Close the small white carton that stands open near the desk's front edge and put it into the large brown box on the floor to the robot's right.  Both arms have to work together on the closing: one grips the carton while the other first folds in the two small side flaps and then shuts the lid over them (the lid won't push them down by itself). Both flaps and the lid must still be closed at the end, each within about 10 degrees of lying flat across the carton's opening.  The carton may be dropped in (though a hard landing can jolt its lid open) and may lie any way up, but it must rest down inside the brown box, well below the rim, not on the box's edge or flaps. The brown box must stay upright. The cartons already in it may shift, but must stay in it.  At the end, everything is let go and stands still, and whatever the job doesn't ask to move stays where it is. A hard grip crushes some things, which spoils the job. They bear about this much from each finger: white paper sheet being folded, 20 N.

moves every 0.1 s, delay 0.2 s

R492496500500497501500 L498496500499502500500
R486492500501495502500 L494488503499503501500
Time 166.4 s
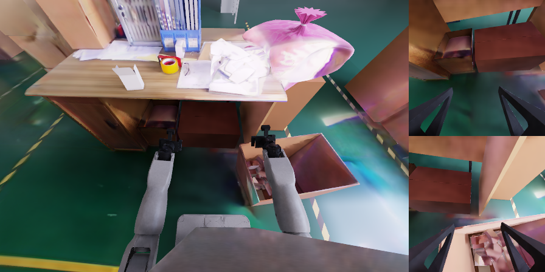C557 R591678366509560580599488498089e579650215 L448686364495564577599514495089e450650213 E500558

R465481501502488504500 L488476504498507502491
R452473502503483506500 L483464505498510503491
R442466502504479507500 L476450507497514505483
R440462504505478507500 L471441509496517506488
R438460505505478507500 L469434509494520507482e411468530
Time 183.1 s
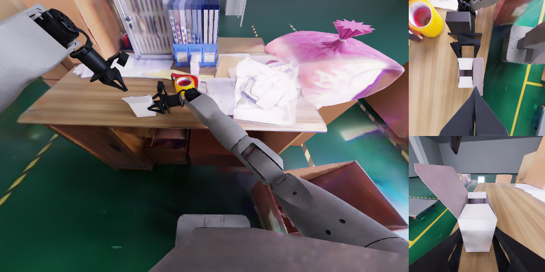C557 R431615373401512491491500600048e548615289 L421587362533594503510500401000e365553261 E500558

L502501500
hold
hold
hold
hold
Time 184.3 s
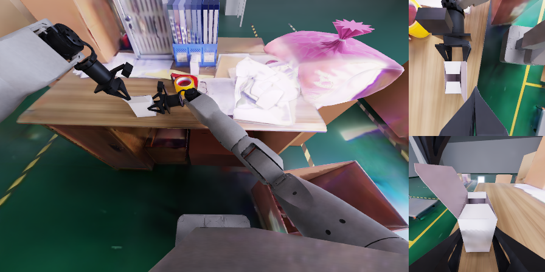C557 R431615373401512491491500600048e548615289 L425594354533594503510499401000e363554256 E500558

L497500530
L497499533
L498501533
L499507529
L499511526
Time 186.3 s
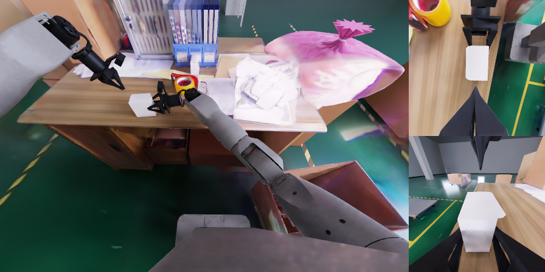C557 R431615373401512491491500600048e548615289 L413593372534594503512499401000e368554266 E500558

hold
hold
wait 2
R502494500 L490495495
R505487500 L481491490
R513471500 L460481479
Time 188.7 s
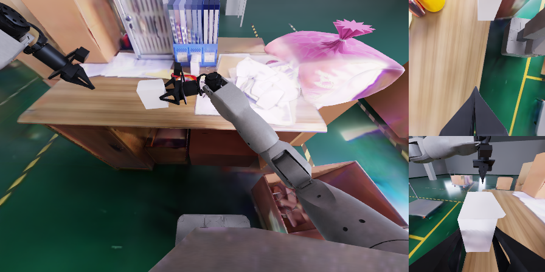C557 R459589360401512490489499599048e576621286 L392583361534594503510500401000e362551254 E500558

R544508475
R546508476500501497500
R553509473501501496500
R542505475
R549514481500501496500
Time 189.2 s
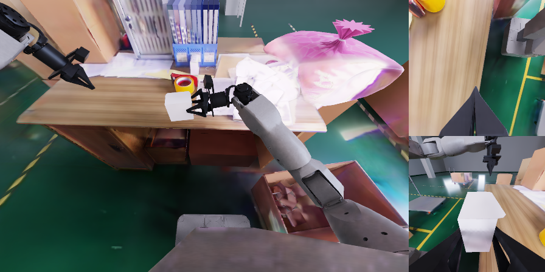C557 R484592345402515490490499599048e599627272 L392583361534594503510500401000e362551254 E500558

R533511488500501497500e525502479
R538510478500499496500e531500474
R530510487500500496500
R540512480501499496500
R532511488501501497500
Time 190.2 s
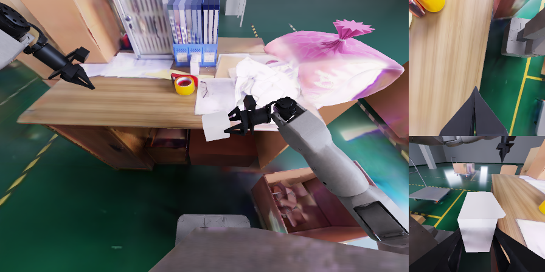C557 R519600327404527489488499599048e630623249 L392583361534594503510500401000e362551254 E500558

R532514489501500495500
R540518485501500493500
R531514488501500494500
R542520486502499492500
R532517490501499494500
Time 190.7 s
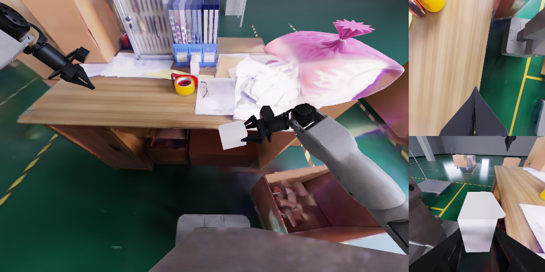C557 R536607321407535489487498599048e643616239 L392583361534594503510500401000e362551254 E500558

R541523487501499492500
R531517490501500493500e517484480
R541524488501499491500e521477476
R529519490501499493500
R539526487501499491500
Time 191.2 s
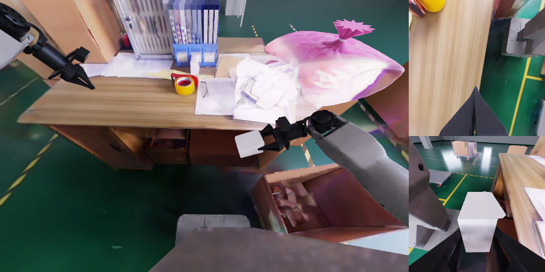C557 R553614315412545488485497599048e654606228 L392583361534594503510500401000e362551254 E500558

R530519493501500493500
R543528491502499489500
R554537489503498485500
R540528489501498489500
R544532491500499487500
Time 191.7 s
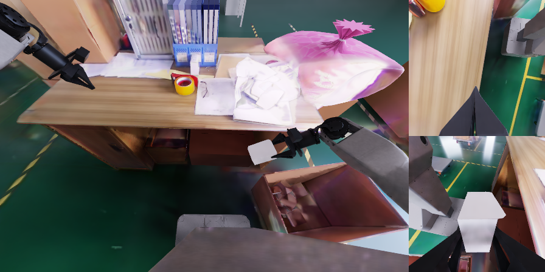C557 R569625311419557488482496598048e662595220 L392583361534594503510500401000e362551254 E500558

R550535492503498486500
R563547489504498482500
R568550487503498481500
R565548487503498481500e510465494
R565548486502497481500e508470497
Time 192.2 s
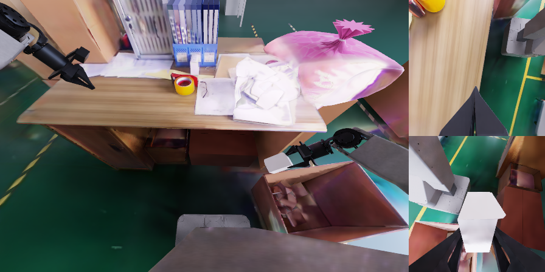C557 R594644306436576489478496598048e669578214 L392583361534594503510500401000e362551254 E500558

R565551485503497481500
R564553480502498482500
R558552476501498483500
R555551476502497483500e501496496
R551553474502497484500
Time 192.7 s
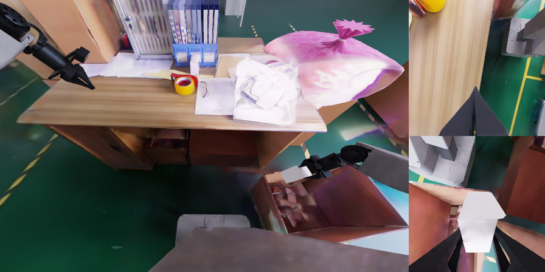C557 R624667299463593492474497597048e673565212 L392583361534594503510500401000e362551254 E500558

R546556468501498486500
R542558465502499487500
R539558464502499487500
R536557463502499488500
R531557462503499489500
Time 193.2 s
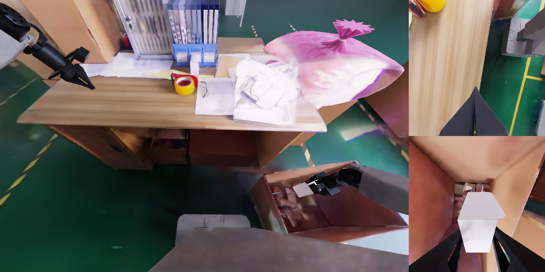C557 R649693286490599495469501595048e672569207 L392583361534594503510500401000e362551254 E500558

R529557460502499489500
R529558458502499490500
R528559460502500490500
R528558461502500489500
R519555473503500492500
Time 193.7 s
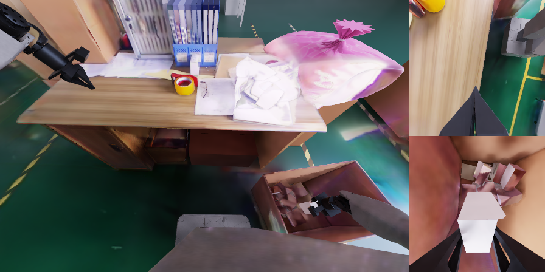C557 R665722265511599498466505594048e666584197 L392583361534594503510500401000e362551254 E500558

R511554480503500494500
R500548493502500497500
R493542503
R492528509
R495518510
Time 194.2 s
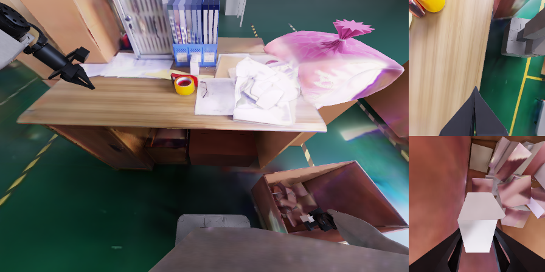C557 R672748251523597499466509594048e655603191 L392583361534594503510500401000e362551254 E500558

R498507506
R503501503
R503499502
R503499502
R502499502
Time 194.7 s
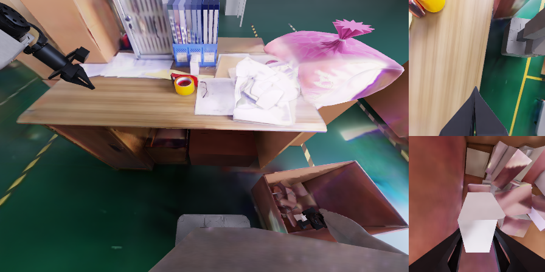C557 R669755253521598500467507594048e649611192 L392583361534594503510500401000e362551254 E500558

R502499502
R501500501
R501500501
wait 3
R500499500500500500540
R500498500500500500540
R500498500500500500530
R500497500500500500510
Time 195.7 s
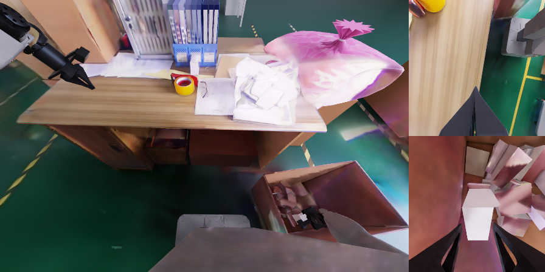C557 R669755253522598501466507594069e650611192 L392583361534594503510500401000e362551254 E500558

R499489502499501503500
R498481504499502505500
R500462509498503509500
R502468506498502507500
R503459508498502509500
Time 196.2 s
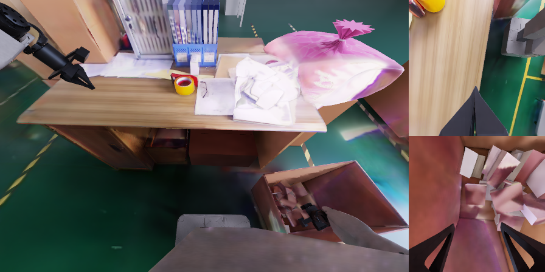C557 R668749256516599500468505595088e653607193 L392583361534594503510500401000e362551254 E500558

R502472503498502507500
R495464503497502511500
R500471501497502507500
R497461503497502510500
R501467505498502508500
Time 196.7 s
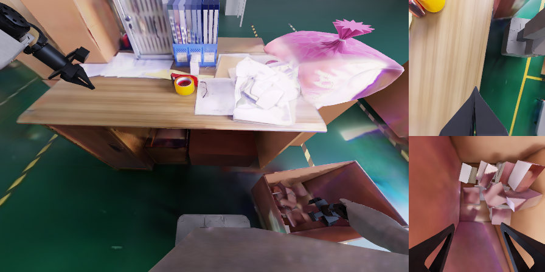C557 R668732261500600498472502596088e662592194 L392583361534594503510500401000e362551254 E500558

R499460508498502510500
R501470504498502507500
R496459506497502511500
R498462506497502510500
R497466504497502509500e512454530
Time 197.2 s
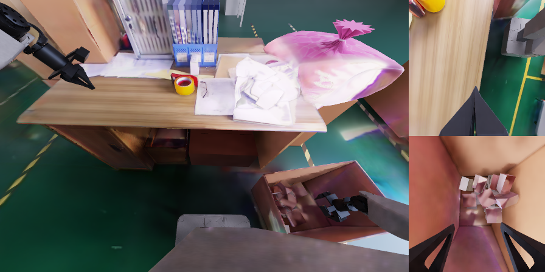C557 R668714266484599497476499597088e669575200 L392583361534594503510500401000e362551254 E500558

R502480502498500503500e507470521
R503491503
R498499501
R496503493
R497503492
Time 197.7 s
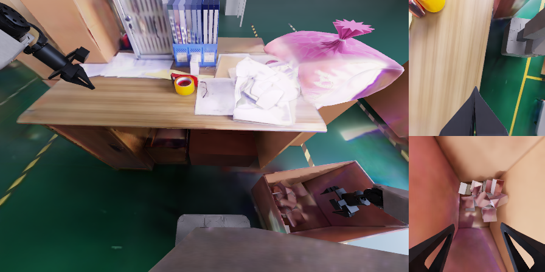C557 R668702270476597496478498597088e673562208 L392583361534594503510500401000e362551254 E500558

R498502495
R499502497
hold
hold
hold
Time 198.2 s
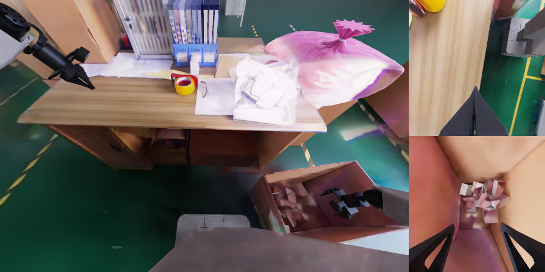C557 R667703268475597495478499597088e673562208 L392583361534594503510500401000e362551254 E500558

hold
hold
hold
hold
hold
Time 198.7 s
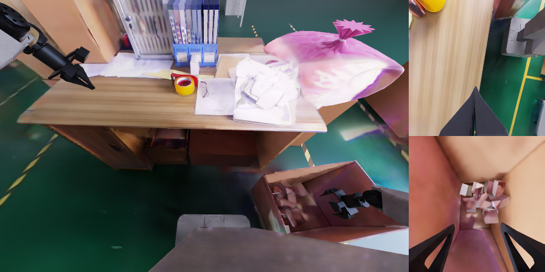C557 R667703268475597495478499598088e673562208 L392583361534594503510500401000e362551254 E500558

hold
hold
hold
hold
hold
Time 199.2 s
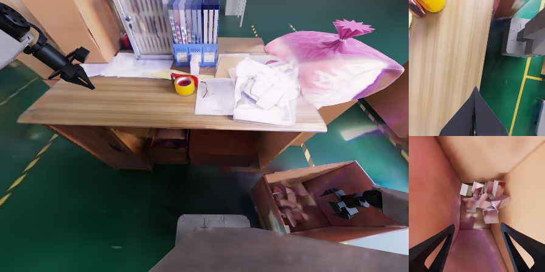C557 R667703268475597495478499598088e673562208 L392583361534594503510500401000e362551254 E500558

hold
hold
hold
hold
hold
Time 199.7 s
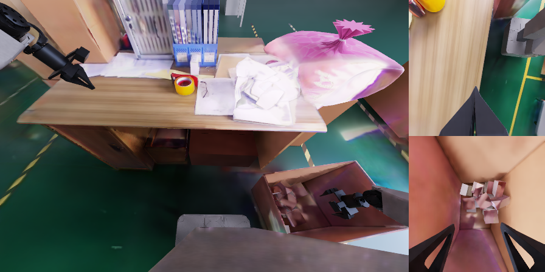C557 R667703268475597495478499598088e673562208 L392583361534594503510500401000e362551254 E500558

done
